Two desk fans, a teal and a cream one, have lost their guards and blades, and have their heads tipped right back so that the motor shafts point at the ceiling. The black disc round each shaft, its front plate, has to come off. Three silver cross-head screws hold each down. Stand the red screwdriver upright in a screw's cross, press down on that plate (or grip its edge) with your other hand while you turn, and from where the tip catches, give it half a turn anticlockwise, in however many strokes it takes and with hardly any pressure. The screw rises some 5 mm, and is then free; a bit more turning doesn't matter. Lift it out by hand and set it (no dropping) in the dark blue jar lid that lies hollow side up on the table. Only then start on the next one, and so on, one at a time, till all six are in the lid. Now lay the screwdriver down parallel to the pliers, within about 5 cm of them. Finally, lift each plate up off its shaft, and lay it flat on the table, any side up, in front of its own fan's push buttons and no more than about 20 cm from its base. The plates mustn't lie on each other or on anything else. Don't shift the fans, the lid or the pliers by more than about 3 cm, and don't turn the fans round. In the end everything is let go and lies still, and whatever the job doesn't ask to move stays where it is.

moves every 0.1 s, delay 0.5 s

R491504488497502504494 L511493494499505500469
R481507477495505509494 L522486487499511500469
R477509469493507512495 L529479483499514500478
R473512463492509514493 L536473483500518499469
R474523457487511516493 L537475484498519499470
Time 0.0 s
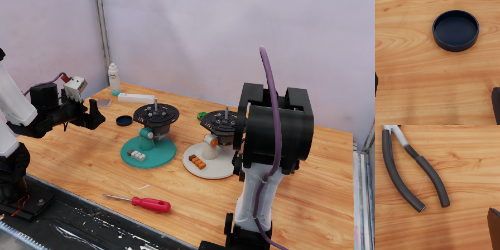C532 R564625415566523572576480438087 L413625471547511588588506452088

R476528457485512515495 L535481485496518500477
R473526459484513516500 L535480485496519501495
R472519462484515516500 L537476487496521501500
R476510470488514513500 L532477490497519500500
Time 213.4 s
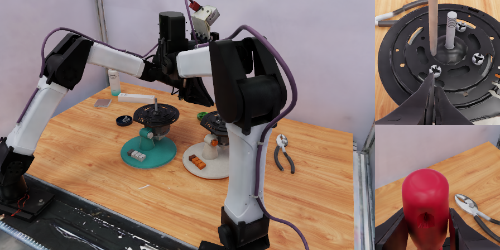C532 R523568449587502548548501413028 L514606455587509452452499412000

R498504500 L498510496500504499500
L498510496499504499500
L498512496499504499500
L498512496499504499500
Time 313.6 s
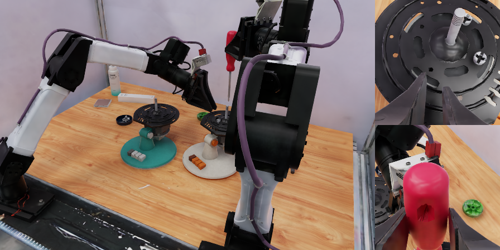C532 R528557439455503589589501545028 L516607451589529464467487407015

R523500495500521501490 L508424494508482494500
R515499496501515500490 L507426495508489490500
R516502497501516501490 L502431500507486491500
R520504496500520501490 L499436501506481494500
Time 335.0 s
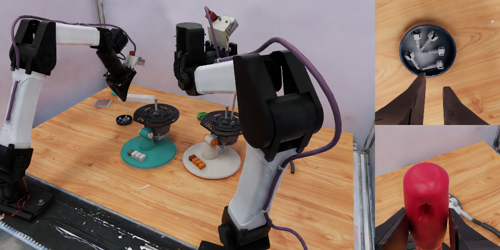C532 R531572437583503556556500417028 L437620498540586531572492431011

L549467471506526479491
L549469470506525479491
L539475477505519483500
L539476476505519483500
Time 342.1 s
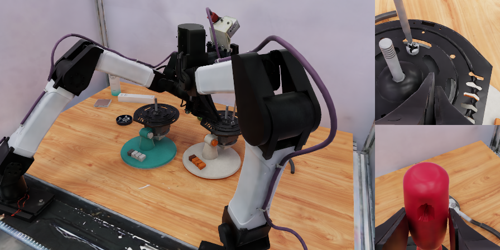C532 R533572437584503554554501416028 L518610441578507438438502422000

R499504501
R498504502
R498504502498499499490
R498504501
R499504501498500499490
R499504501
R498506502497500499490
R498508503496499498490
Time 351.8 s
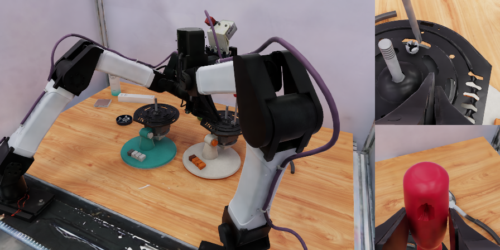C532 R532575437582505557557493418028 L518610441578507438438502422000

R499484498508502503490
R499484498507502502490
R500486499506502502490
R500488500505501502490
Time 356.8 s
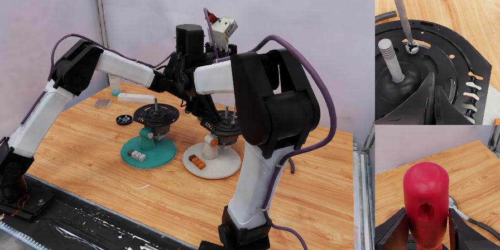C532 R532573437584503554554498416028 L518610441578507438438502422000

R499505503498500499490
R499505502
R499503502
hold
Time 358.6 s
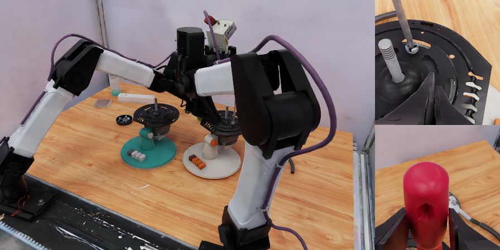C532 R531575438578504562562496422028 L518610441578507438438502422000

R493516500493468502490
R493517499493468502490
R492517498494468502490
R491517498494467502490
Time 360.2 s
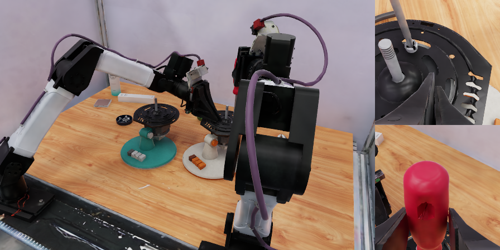C532 R533574439475504597597504525028 L518610441578507438438502422000

R493504491500468500490
R493501491501468500490
R494501491501472500490
R495500491502477499490
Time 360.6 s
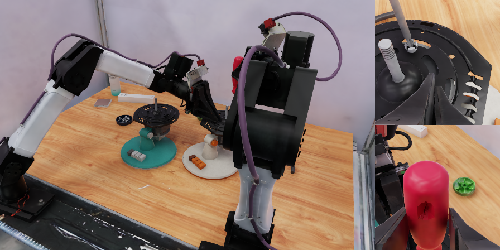C532 R532574439449504586586504551028 L518610441578507438438502422000

R497497492502489499490
R499494493503499498490
R500490495504506498490
R500486496505510498490
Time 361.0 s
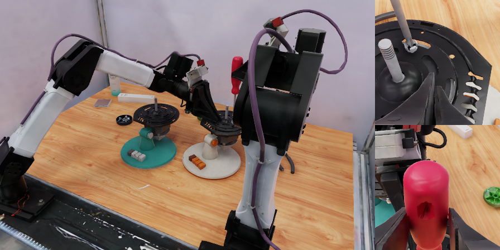C532 R532574439426503567567505574028 L518610441578507438438502422000

R500483496505511498490
R502479497504510498490
R503476498503508499490
R502473497502507499490
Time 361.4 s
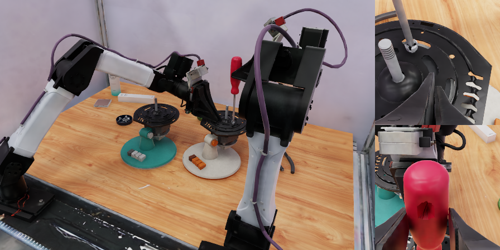C532 R531574439421503561561503579028 L518610441578507438438502422000

R502470497501507500490
R502467497499507500490
R501456498500506500490
R501447497500505500490
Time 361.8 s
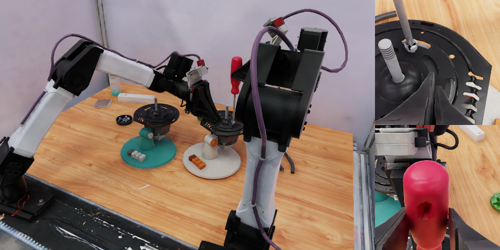C532 R531573438426503567567502574028 L518610441578507438438502422000

R500455496501503500490
R498468494
R498481493
R498486493
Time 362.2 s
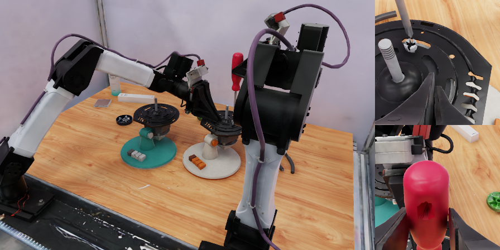C532 R532569439428503570570504571028 L518610441578507438438502422000

R498485494
R498484494
R499484495502502499490
R499486496503502499490
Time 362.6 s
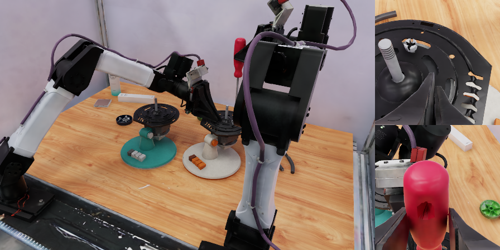C532 R532562439429503570571504571028 L518610441578507438438502422000

R500490498
R501498500
R502502502
R502503503
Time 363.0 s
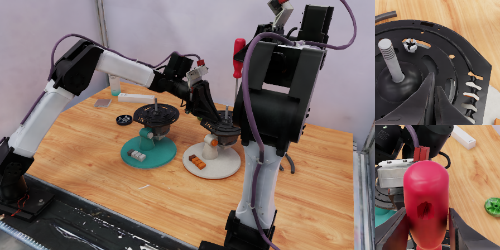C532 R532560438430503571571505570028 L518610441578507438438502422000

R502503503
R502503502
R501504502
R501505502
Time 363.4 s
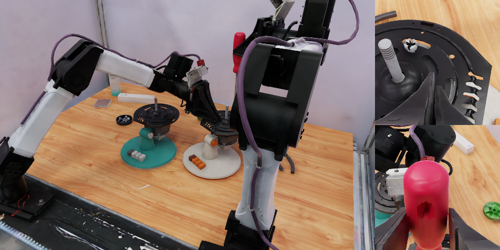C532 R531557437430503572572504570028 L518610441578507438438502422000

R500505501
R501505501
R501505501
R501505501
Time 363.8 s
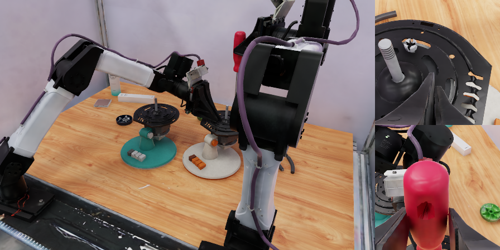C532 R531557437431502572572502569028 L518610441578507438438502422000

R500505501
R500504501
R500503500
R500502500
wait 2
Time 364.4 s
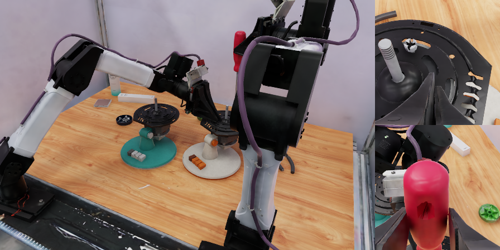C532 R531557438431502572572502569028 L518610441578507438438502422000

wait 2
R510507494499506500490 L500485501499499501500
R521513489499512500490 L500470501498499503500
R523513487500514499490 L500464501498499503500
R529507482503519497490 L501458502
R530501480506521495490 L501454506503499497500
R523498483506517495490 L501457508504498495500
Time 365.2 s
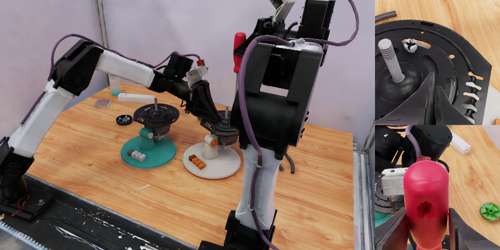C532 R532558438431502572572503569028 L518610441578507438438502422000

R527499484506518495490 L505456509506491495514
R530502485506519495490 L509457508507484496513
R525503487505516495490 L509457508508484496512
R529502485505518495490 L512444508510481493513
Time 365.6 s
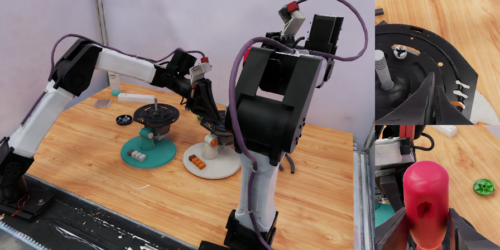C532 R540567433444505582582510556028 L518607439577510437437491423000

R531499485506519494490 L515434511512479491512
R525499486505516495490 L512438512511481490510
R528500484505518495490 L512439514512479490500
R530500484505520494490 L512443515511477491500
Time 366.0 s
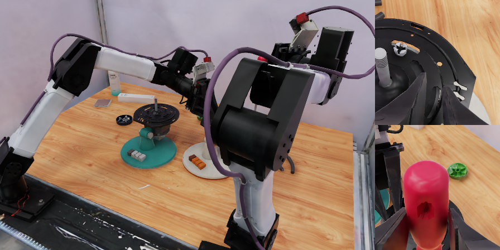C532 R548572427460506591592509539028 L518610438580516442445483419013

R525499486505517495490 L509445516511480491500
R530500485505519495490 L511445516511479491500
R533499485505520494490 L511445517511477491500
R527498487505517494490 L508446517510480490500
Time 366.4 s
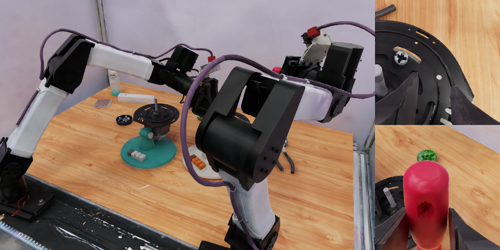C532 R556576423476507597597508523028 L521606436586522454457483411025

R530499485505519494490 L509445516510478490500
R532498484505520493490 L510443517510477490500
R527496486505517493490 L509441519510480489500
R531496485505518493490 L509441518510479489500
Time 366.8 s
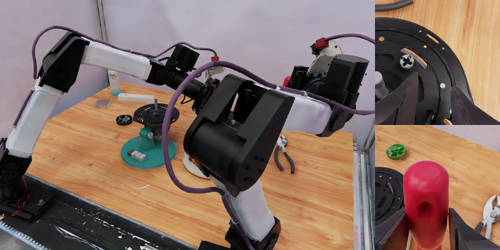C532 R564582418494507600600508505028 L522608435590530469473483405025

R529494486505517493490 L508443518509479490500
R529494486505517493490 L507443519509479490500
R521489490505513493490 L508445517508477491500
R512484495505507492490 L508446516508474493500
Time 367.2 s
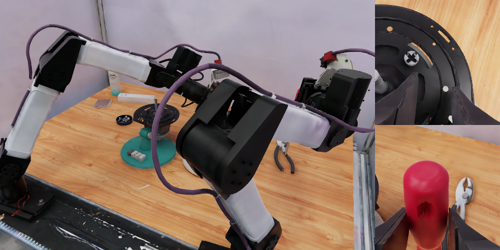C532 R572588413513509599599508486028 L524609434592537485490485402025

R506480498505503492490 L509448516507471494500
R503480499505502492490 L509449516507470495500
R503481499505501493490 L510451518507469495500
R502481499505501493490 L510454522507468495500
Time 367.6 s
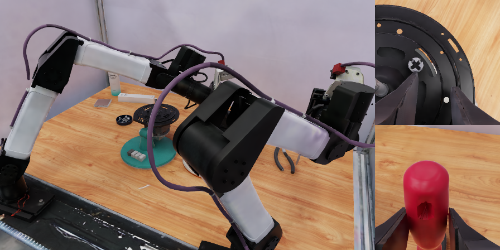C532 R579592409528510596596508471028 L525610434591541500505489401025

R501483500504501494490 L510463525506467496500
R501487500503500496490 L507470525505468497500
R501493500 L504469524504474495500
R501498501 L503467524504477494500
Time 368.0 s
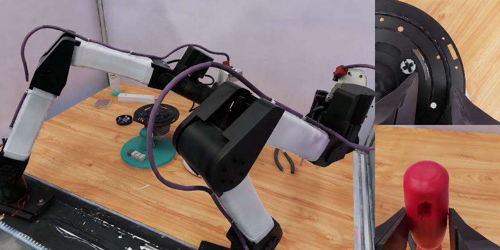C532 R580591408530509595595507469028 L527607431586547519525493403025

L503464525505479493500
L506462525505480492500
L506464522505482492500
L505465520505486491500
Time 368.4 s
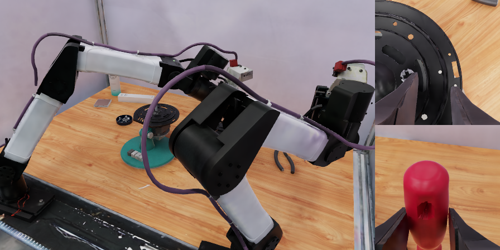C532 R580587408531503595595502469028 L530609431575552540547499412025

L505464519505489489500
L505464519504492489500
L506462519504493488500
L506462518504494488500
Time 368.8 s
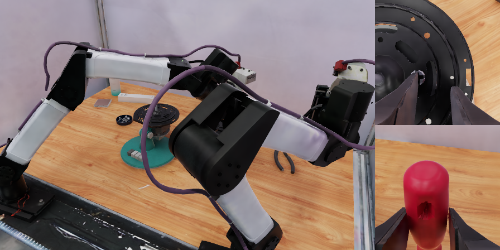C532 R580587408531503595595502469028 L530610433566556550559503419025

L506462517505494488500
L507463514504495488500
L508465512504496489500
L507469509503498490500
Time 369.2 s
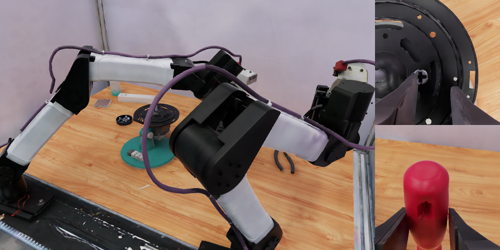C532 R580588408531503595595503469028 L529610434563556553562504422025

L503477507502499493500
L500486504501500496500
L498490501
L497493499
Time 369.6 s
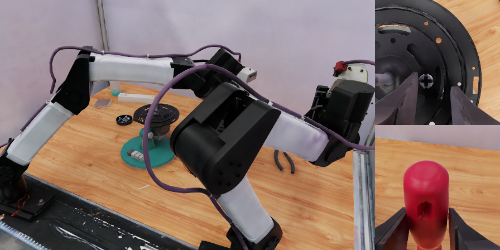C532 R580588408531503595595503469028 L530607435563552557565504424025

L497498497
L498505497
L499509497499501503500
L500510498499501503500
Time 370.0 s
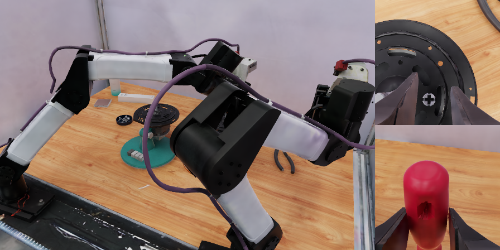C532 R581587408531503595595502469028 L532602438566547559566500425025

L500509498
L500509498
L500509498
L500509498
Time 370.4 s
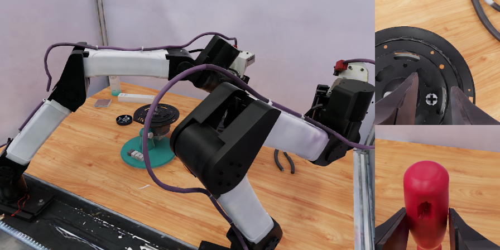C532 R581587408531503595595503469028 L531599437567546559567499425025

L500508498
L501507498
L502506499
L502505499
L502504499
L502502500
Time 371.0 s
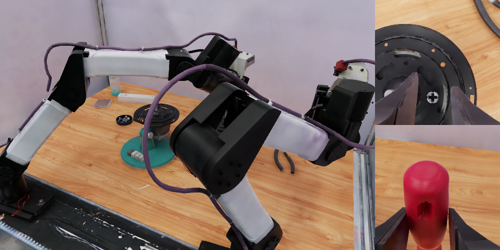C532 R581587408531503595595503469028 L531600437566547559566500425025

hold
L501498500
L500498500
hold
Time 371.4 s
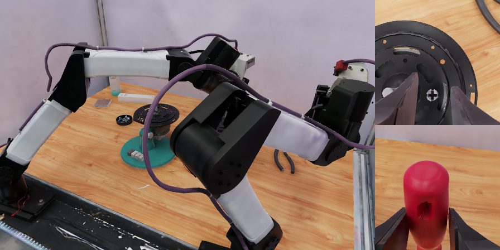C532 R581587408531503595595503469028 L531601437566548558566501425025

hold
L500506502
L499511503
L499515504
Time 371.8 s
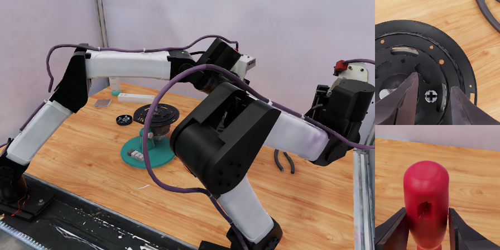C532 R581587408531503595595503469028 L531601437566548558566500425025

L499514504
L500504505
L501500506501499496500
L501499506501499496500
L500500506501499497500
L500497506501499497500
L499497505501499497500
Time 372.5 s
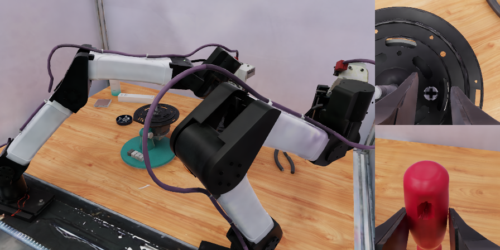C532 R581587408531503595595503469028 L531608437565550557566502425025

L498499505
L498499505
L496499505
L495499504
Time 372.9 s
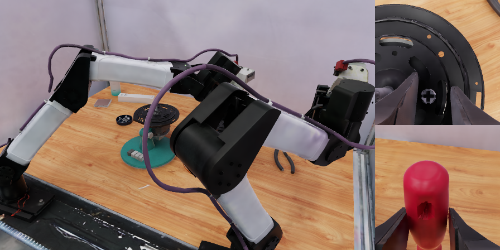C532 R581587408531503595595503469028 L531610437565549557566501425025

L494499504
L494499504
L494499504
L495499504
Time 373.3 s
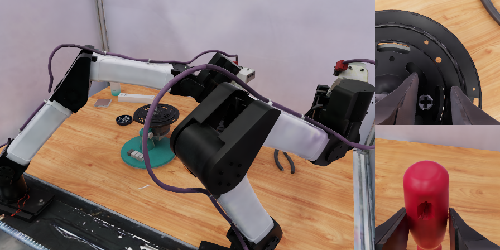C532 R581587408531503595595503469028 L532610437566547558566500425025

L495500504
L495500503
L496500502
L496500501
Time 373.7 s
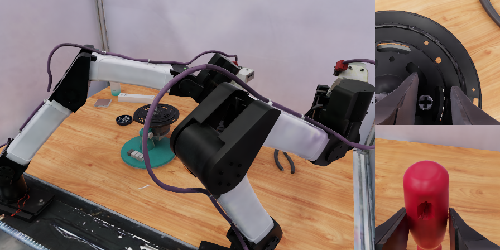C532 R581587408531503595595503469028 L532610437567547558566499425025

L496500501
L497500501
L497500501
L497500501
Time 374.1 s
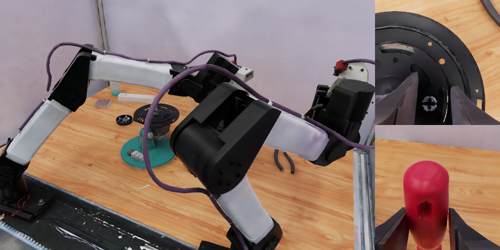C532 R581587408531503595595503469028 L532610438567547558566499425025

L498500501
L498501501
L499501501
hold
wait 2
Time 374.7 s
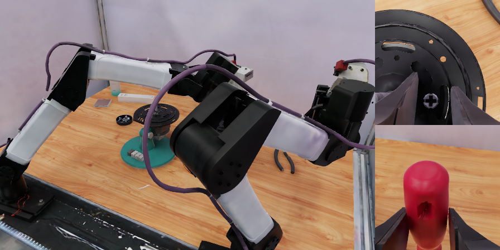C532 R581587408531503595595503469028 L531610438567547558566499425025

L499500502501500501482
L498500503501500501482
L499500502500500500487
hold
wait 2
